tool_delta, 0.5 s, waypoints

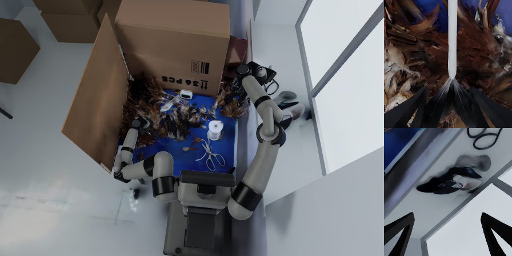R 357 872 683, 38 92 9, 67 -35 65, 89. L -297 1316 676, -19 97 15, -63 0 -77, 55. Camera 1392, 1 89 46, 100 -1 0

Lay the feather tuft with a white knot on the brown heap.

R500500500500500500500 L500499502500500501521
